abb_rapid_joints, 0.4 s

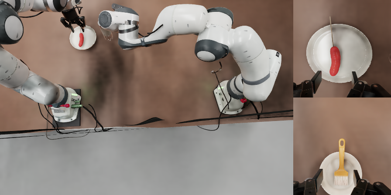R joints 62 50 5 -71 -36 115 104, 420 110 120, 43 -19 -88, -39 -92 0, 60. L joints -30 7 17 -137 -6 131 -8, 424 425 102, -23 0 -97, 2 -100 0, 60. Camera -214 14 1116, 17 -1 -98, -5 -100 0
T_ROB_R: MoveAbsJ [61.8,49.6,4.6,-70.6,-36.4,115.4,103.7], vmax, fine, tool0;
T_ROB_R: g_MoveTo 60.2;
T_ROB_L: MoveAbsJ [-30.4,7.5,17.4,-137.1,-6.3,131.2,-8.3], vmax, fine, tool0;
T_ROB_L: g_MoveTo 60.5;

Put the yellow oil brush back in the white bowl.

T_ROB_R: MoveAbsJ [60.9,48.3,5.5,-72.1,-35.6,115.6,103.0], vmax, fine, tool0;
T_ROB_R: g_MoveTo 59.8;
T_ROB_L: g_MoveTo 59.6;
